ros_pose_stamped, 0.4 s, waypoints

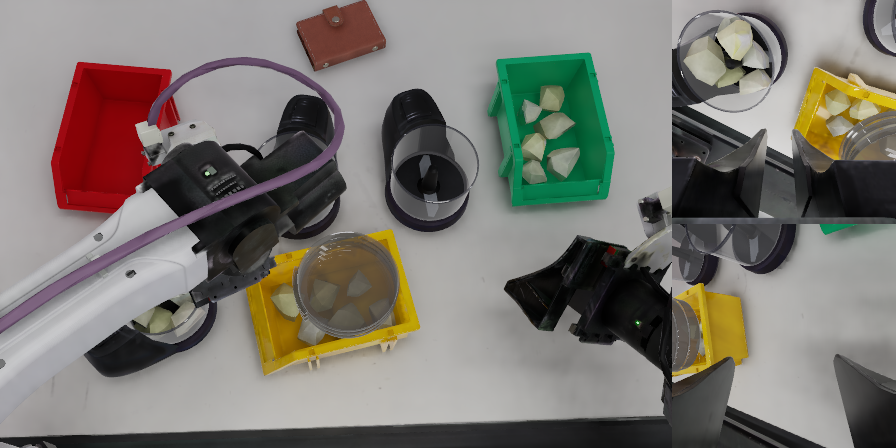R 218 -212 105, 70 44 -56, 6 -82 -56, 85. L 220 133 159, 32 31 -90, 46 -88 -14, 22. Camera -1 13 868, 36 0 -93, -1 -100 0
right_pose: {position: {x: 0.2177, y: -0.2123, z: 0.1051}, orientation: {x: -0.880, y: 0.086, z: -0.370, w: 0.284}}
right_gripper: {position: 0.0850}
left_pose: {position: {x: 0.2195, y: 0.1332, z: 0.1587}, orientation: {x: -0.949, y: -0.220, z: -0.194, w: 0.118}}
left_gripper: {position: 0.0220}

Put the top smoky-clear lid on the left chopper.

right_pose: {position: {x: 0.2178, y: -0.2122, z: 0.1053}, orientation: {x: -0.880, y: 0.086, z: -0.371, w: 0.285}}
left_pose: {position: {x: 0.2491, y: 0.0615, z: 0.1609}, orientation: {x: -0.980, y: 0.137, z: -0.143, w: 0.010}}
